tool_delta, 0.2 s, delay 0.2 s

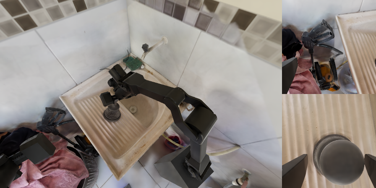R -142 552 311, -53 84 14, 74 37 56, 60. L -332 350 42, -42 64 65, 84 -1 54, 86. Camera 637, 0 85 53, 100 0 0

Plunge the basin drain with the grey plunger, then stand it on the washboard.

R499500496500500500526 L500500500
